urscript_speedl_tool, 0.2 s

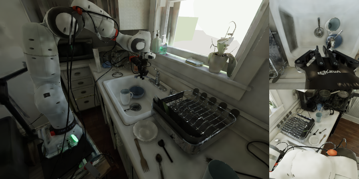R 61 407 809, -1 100 1, -45 -1 89, 21. Camera 553, 0 54 84, 100 0 0

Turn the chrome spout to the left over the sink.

speedl(in_tool([0.002, 0.017, 0.000, 0.01, -0.03, 0.05]), a=5)
rq_move(189)
